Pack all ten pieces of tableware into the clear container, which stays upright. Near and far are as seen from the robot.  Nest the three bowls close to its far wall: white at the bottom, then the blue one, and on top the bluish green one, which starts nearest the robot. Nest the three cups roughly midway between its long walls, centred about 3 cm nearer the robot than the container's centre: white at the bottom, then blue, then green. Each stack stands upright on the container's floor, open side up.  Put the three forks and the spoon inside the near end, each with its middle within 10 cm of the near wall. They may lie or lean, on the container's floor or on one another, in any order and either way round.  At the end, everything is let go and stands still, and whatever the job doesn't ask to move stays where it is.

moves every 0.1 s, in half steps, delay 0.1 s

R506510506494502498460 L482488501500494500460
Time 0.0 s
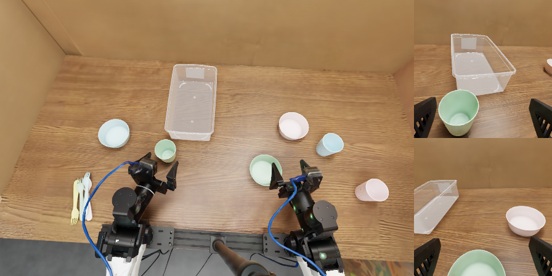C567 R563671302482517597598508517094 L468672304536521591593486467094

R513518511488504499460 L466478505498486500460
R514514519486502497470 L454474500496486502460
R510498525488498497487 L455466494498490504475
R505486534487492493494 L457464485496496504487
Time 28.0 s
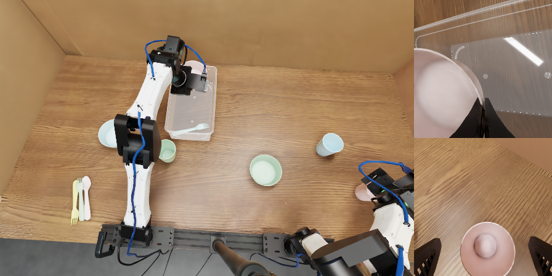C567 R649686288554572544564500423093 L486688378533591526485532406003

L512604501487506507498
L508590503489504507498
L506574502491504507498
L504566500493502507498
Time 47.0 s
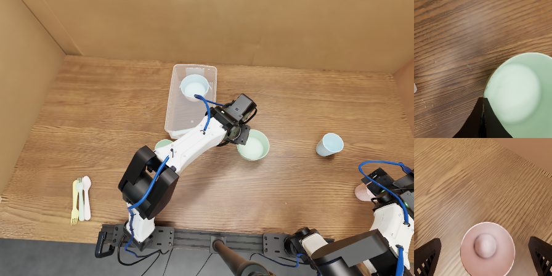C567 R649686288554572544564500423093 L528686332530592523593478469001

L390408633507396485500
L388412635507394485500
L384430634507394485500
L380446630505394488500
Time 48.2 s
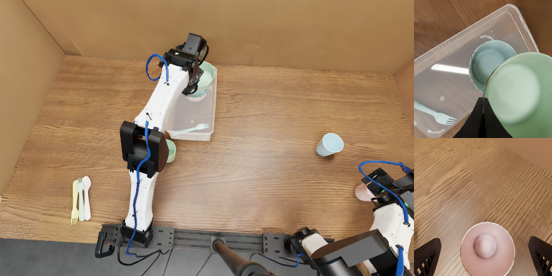C567 R649686288554572544564500423093 L484675378494591541557469576001

L481508514506490500500
L480504506502492502500
L480496504500494502500
L480492506502494502500
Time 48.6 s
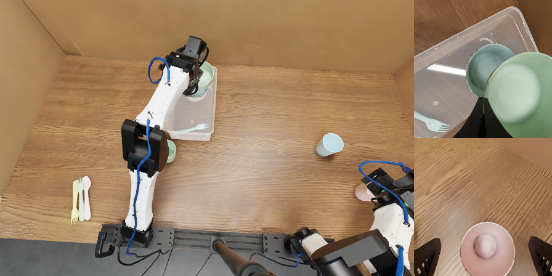C567 R649686288554572544564500423093 L484678380493590543554467578001

L482492505502494502500
L482490505502494502500
L482492505502494502500
L486490505
L492490505
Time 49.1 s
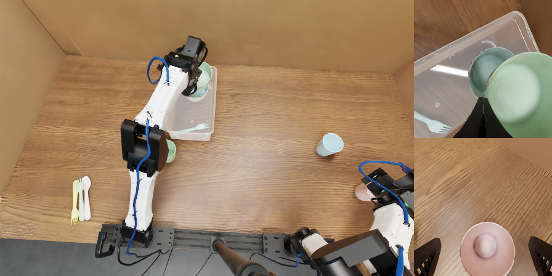C567 R649686288554572544564500423093 L482678380492590542552468579001

L500490504
L502492504
L502494502
hold
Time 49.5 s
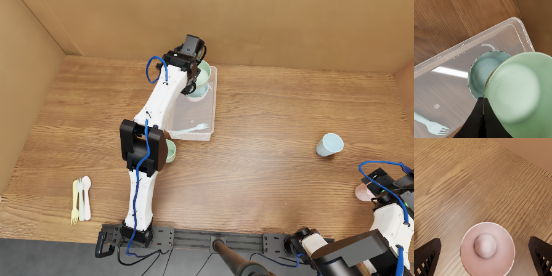C567 R649686288554572544564500423093 L481677381491590543551467579001

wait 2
R499532492498502504500 L492532503494500502500
R497564484495504508500 L482562503491500507500
R495580484495502510500 L482582505489500509500
R491582487495500510500 L484594503487500511500
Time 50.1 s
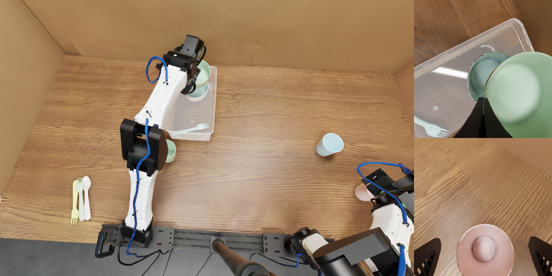C567 R650687288555571544563499422093 L481677381491590543551467579001

R496560494496500506500 L500598494485504513500
R496550498498498504500 L513592491487506515500
R496538500 L513582489487506515500
R494532498498498502500 L511574489489506513500
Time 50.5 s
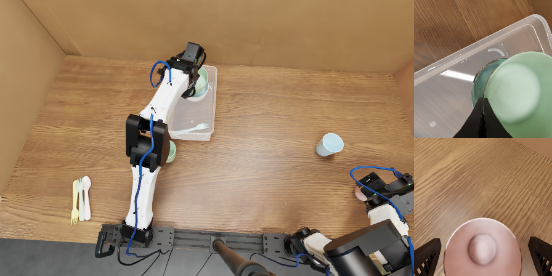C567 R650696287555572543562500422093 L479689384486590540551472581001

R494520500 L505554492493506511500
R494514502498496502500 L498538496495504508500
R494512502 L497530492494504506500
R494514502 L499530492494504506500
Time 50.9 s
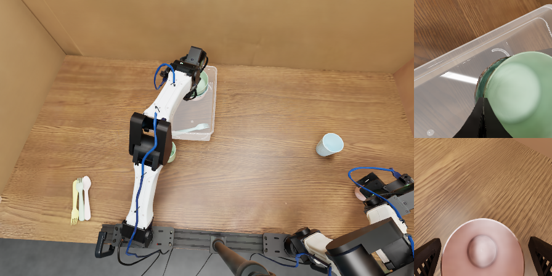C567 R651697287555571543562500422093 L479693384483590540552474581001

R494514502 L501530492494504504500
R494514502 L501530490494504504500
R494514502 L501530490492504505500
R494514502 L501532488492504505500
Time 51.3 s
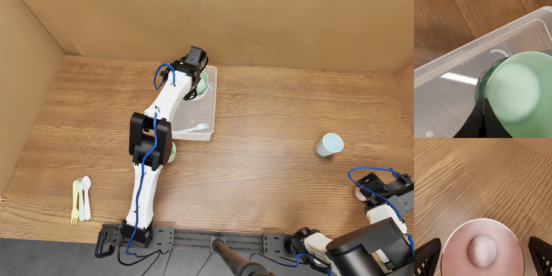C567 R651697287555571543562499422093 L479693384483590540552474581001

R494510502 L501526490492504505500
R496506502 L501520492494502504500
R496504500 L504512496
R498504500 L504504496
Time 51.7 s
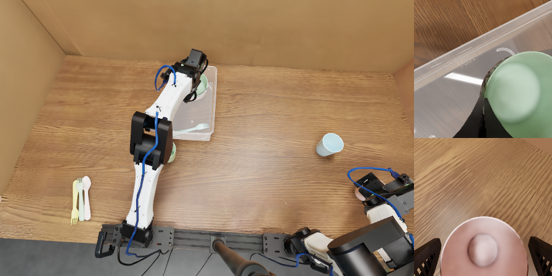C567 R650698288554572544563500422093 L479696384482591538553477581001

L504502496
L502500498
hold
hold
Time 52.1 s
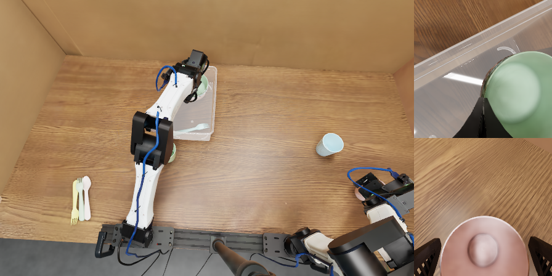C567 R650699288554572544563500423093 L479697383481591538554478581001

hold
hold
R500500498500500500460 L502498500502500498534
R500500500500500500460 L502498502502500498534
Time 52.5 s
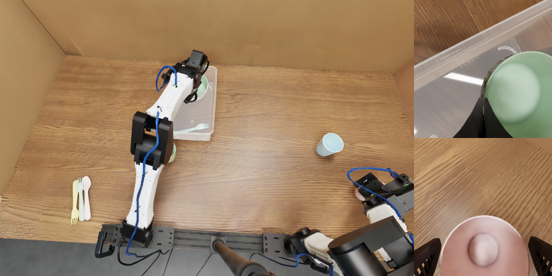C567 R650699287554572544563500423084 L479697383481591537554478581007

R500500500500500500460 L500500500500500498520
R500500500500500500460 L502498502
R500500500500500500460
hold
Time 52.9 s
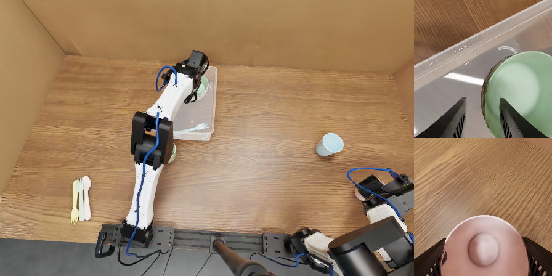C567 R650699288554572544563500423075 L479697383481591537554478581034

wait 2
L505474510506500498500
L505452518510500495500
R501468510504498494490 L496424504508500497500
R504436520507496487490 L487406487504500498500
R471416538507490487490 L460400455498504500500
R443400561507482487490 L439382437500506498500
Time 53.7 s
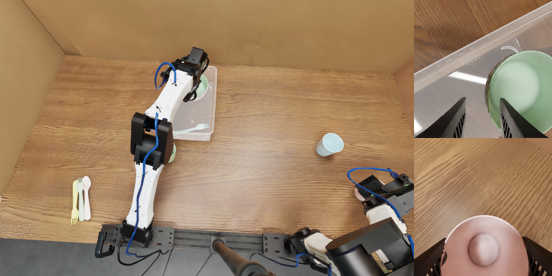C567 R648697288553573544564500423075 L478693380480592533554482582033

R405410572505482492490 L424382424504510498496
R383422572506486494490 L414400423506512500500
R375422572510490495490 L415436417504514500500
R381418572512496495490 L416462406500518502500
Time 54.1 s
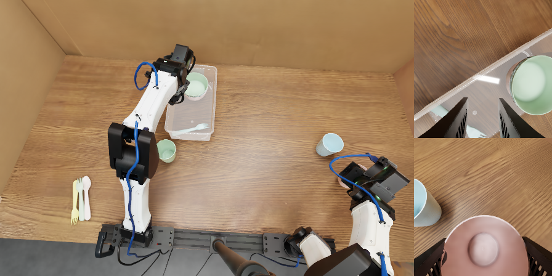C567 R627688300543573553578499437075 L468680368481592533557483580031

R385422567512500495490 L411476395498522502500
R387418567512502495490 L405476389500524502500
R389424565512504495490 L396480382500528504500
R389430565510506497490 L394486378500532504500
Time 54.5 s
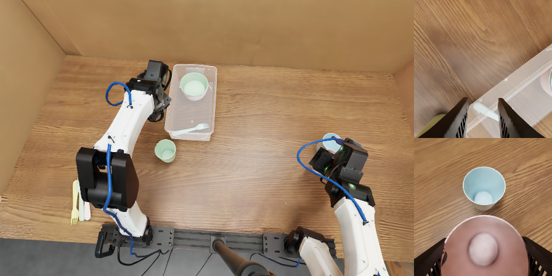C567 R602682311534575557586499450075 L453679350483593532563486576031

R389436567512506497490 L394496374498536506500
R387432571514504497490 L396504374499538508500
R383426574518502499490 L400510374497542508500
R380424578518500499490 L399512372497544508500
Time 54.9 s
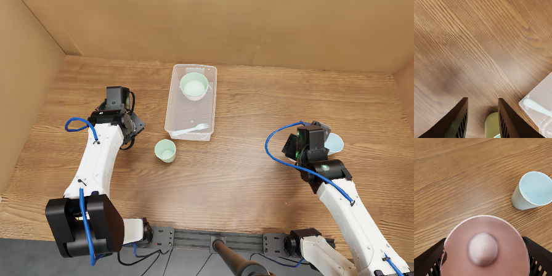C567 R578677321529576558591497459075 L433681329484594531572490569030

R376428578518498501490 L404516373497546508500
R374430578518494501490 L410518373497548508500
R370434579516492503490 L416522376496550506500
R368436579516490503490 L420524378498552506500
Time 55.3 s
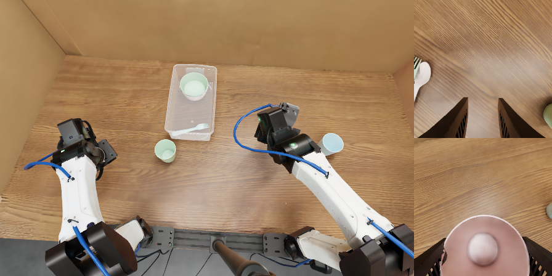C567 R555671333523574563595498468075 L413685306484595528579495561030

R364440579514488503490 L428530383498554504500
R362444577514488501490 L435536389500556502500
R362450577512486503490 L443534410504558506500
R361456573512486503490 L450536428507562507500
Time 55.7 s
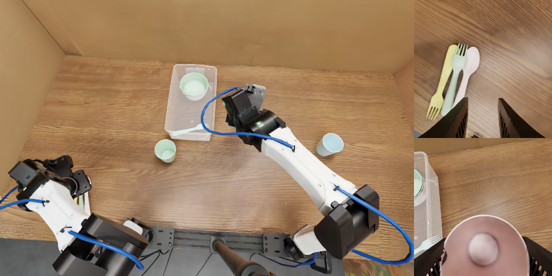C567 R530666346514573567598500480075 L398690284488596526587498549030

R371464569510488503490 L475536464509550509500
R375470564510488501490 L491540491509538509500
R384484557508488501490 L508526503508524505500
R390492555508488501490 L512514503506512500500
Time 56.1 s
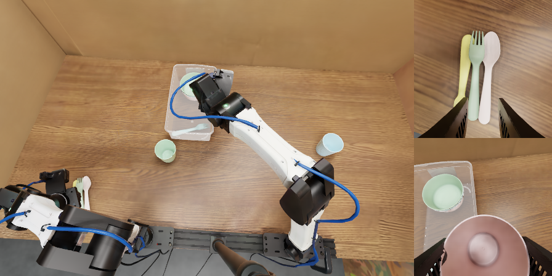C567 R508665358507572569599502489075 L392697277490595529595501530030

R405522542504490496490 L506502504506506502500
R416544531499490492490 L504500504506502502500
R434568523500490494490 L506500504506502500500
R444578523502490498490 L506500502506502500500
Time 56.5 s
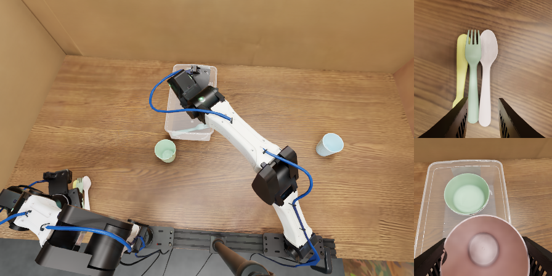C567 R493673365504572569600500495075 L392698277491595529596501527030

R463544519508494501490 L502494502506502502500
R481522510506496500490 L500490504504500504500
R490506501 L498490504
R492500499 L498490502
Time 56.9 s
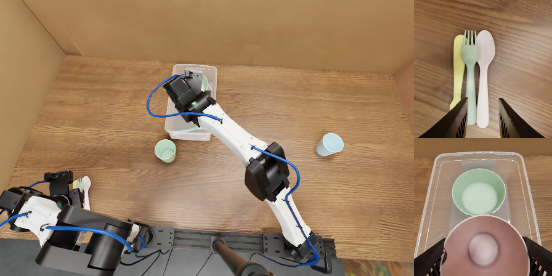C567 R487680368500571571600502498075 L393698277492595531597500526030

R494502496 L498490502
R494502496 L498490502
R494502496 L498492502
R494502496 L498492502
R494502498 L498494502
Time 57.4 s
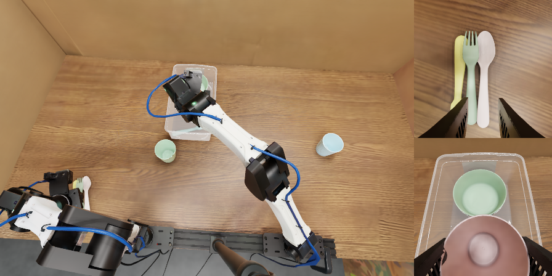C567 R487680368500570571600502499075 L393697277491595531597501526030

hold
hold
R502496504
R504492504
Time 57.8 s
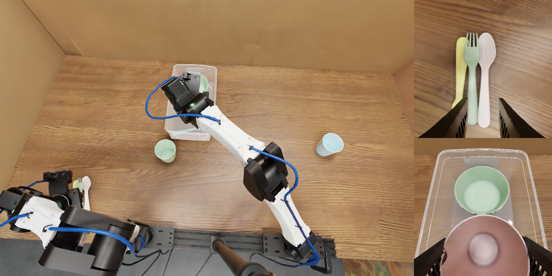C567 R486681368500571571600501499075 L393697277490594532597502526030

R502490504
R500492502
R500492502
R500492502
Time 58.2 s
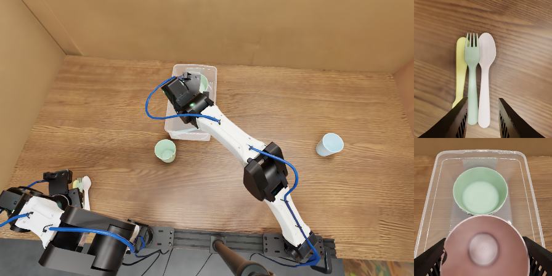C567 R487681368501570571600500499075 L393697277490594532597502526030

R500492502
R498492502
R500494502
R500494502
R500496500
R500496500
R500496500
R500496500
R500496500
R500496500
R500536500498500498490 L512528495500500496500
R500574500494500494490 L523558492497502490500
R504598496489500491490 L525568492497502490500
R507612493487500489490 L517564493497502490500
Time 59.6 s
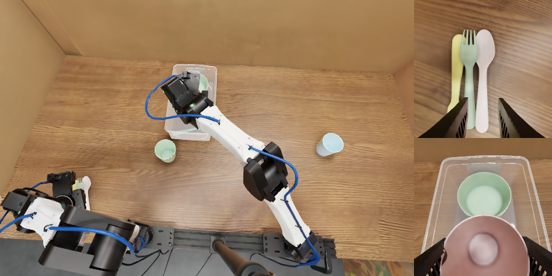C567 R485682370499568573600503499075 L394701277490594532597501526030

R507606493487500489490 L510556495498502494500
R507590493489500491490 L506550498
R507570493491500493490 L506544496
R507558491492500495490 L504540496498502496500
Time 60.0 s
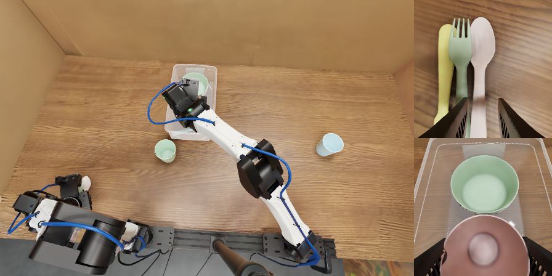C567 R485692370500570572600501499075 L394709277490594532597501526030

R509550491492500495490 L502532498
R509546491492500495490 L504528498
R511546489491500493490 L504520496498502496500
R511546489491500493490 L506518496
